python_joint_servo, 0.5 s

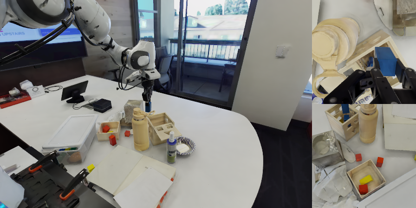R joints -4 41 -4 -91 6 132 62, 694 -86 253, 0 4 -100, 96 28 1, 30. Camera 16 -546 658, 77 46 -45, 50 -86 -2
arm.servo_j([-0.071, 0.723, -0.076, -1.581, 0.098, 2.302, 1.075])
arm.gripper.move(0.030)

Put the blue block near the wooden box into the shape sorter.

arm.servo_j([-0.113, 0.939, -0.113, -1.298, 0.145, 2.210, 1.226])
arm.gripper.move(0.000)
